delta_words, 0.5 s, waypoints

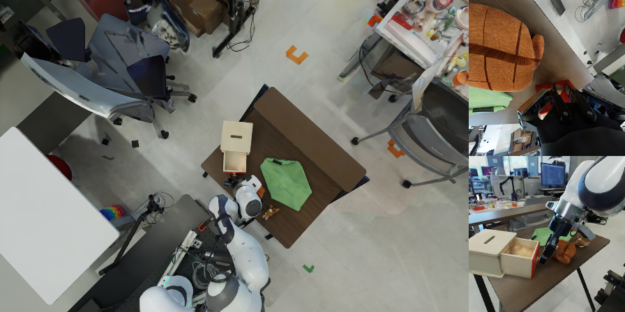R -3 1467 65, -22 89 40, -97 -25 2, 29. Camera 1517, 0 99 12, 100 0 0

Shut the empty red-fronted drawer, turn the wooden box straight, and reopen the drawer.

R up 1 away 27 tipaway 1 close 29
